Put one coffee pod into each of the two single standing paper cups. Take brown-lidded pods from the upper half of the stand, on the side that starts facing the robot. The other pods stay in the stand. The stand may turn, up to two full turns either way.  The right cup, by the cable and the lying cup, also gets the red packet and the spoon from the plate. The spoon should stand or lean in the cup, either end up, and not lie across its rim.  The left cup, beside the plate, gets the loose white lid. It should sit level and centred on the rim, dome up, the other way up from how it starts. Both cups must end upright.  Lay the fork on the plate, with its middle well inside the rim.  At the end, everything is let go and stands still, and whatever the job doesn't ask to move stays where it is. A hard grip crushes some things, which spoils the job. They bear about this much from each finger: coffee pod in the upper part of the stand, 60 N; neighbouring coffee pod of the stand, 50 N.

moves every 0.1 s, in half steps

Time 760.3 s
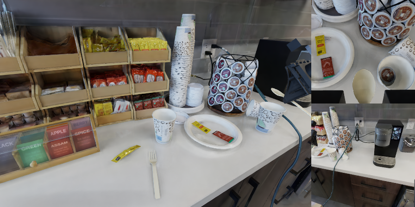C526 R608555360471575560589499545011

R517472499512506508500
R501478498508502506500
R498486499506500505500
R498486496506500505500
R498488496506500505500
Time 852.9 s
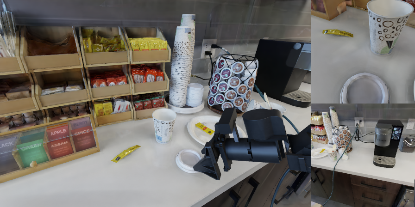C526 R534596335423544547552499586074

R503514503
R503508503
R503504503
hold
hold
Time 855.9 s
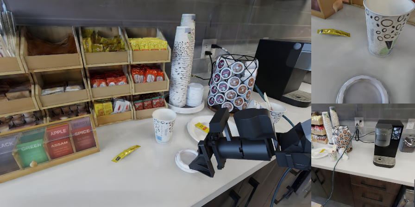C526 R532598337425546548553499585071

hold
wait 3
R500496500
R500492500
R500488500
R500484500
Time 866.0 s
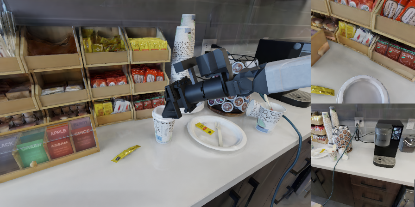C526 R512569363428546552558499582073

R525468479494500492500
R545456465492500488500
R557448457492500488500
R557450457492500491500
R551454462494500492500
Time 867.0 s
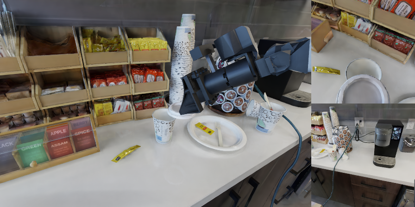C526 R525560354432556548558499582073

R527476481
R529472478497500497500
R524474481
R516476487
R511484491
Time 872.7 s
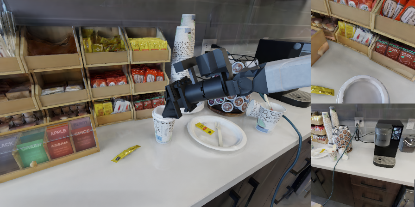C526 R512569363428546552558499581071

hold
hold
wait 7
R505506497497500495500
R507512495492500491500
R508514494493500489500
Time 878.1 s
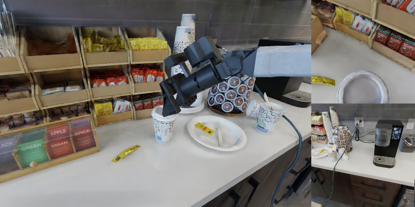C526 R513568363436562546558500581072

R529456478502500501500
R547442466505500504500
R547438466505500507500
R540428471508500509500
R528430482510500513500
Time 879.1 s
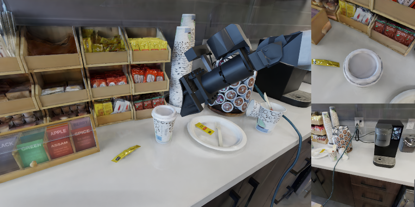C526 R526562353437564545558500582072

R513464490506500508500
R515466489506500508500
R517464489506500508500
R516464490506500508500
R511466493505500507500
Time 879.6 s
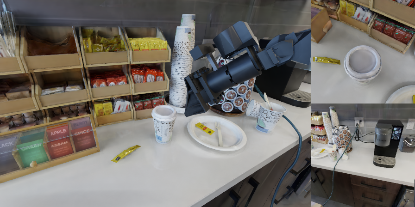C526 R529560351437563545558500582072

R507470495505500507500
R503472497505500507500
R503474497505500507500
R503474497505500507500
R504474498505500507500
R503476500505500507500
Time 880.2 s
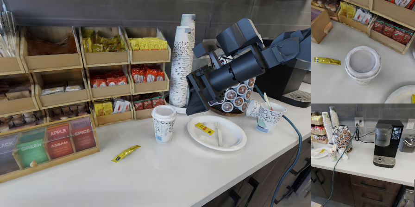C526 R529558351436562546558500581072

R500482500503500505500
R498492499
hold
R501510498
R503508500
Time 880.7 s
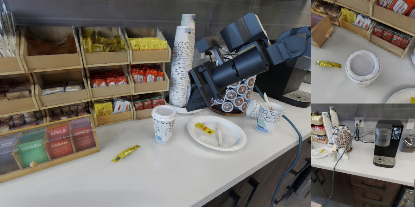C526 R529556351435560547558500581072

R502504501
R500504500
R500504500
R500504500
R500504500
R500504500
R500504500
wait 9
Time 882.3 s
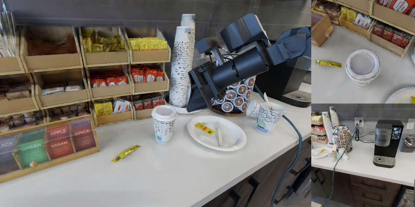C526 R529556351435560546558500581072

hold
hold
hold
hold
hold
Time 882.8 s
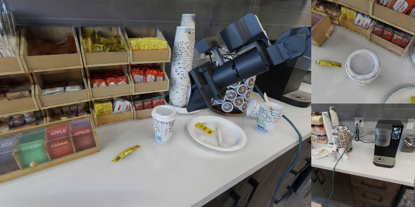C526 R529556351435560546558500581072

done
